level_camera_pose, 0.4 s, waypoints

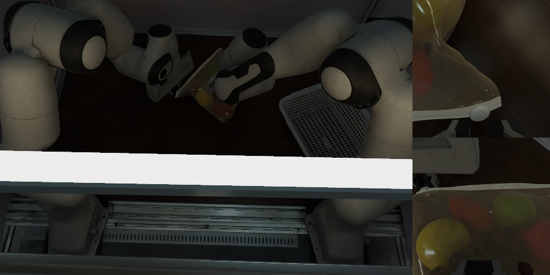R 72 1028 747, -27 94 21, 64 1 77, 0. L -93 1108 751, 9 99 -6, -65 1 -76, 14. Camera 1150, 2 89 45, 100 -2 0
R518757437473594521564501577000 L477777438509599494435501424014

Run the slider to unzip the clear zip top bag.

R519758437474594522565500576000 L476777437508599493435500424010
